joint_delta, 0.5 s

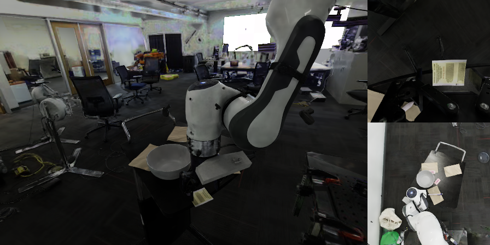R joints -1 29 16 -128 -20 154 71, 515 155 19, -2 -1 -100, 65 76 -2, 85. Camera 378 542 455, 41 -81 -42, -90 -43 -4

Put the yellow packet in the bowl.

R507527491525489507492499
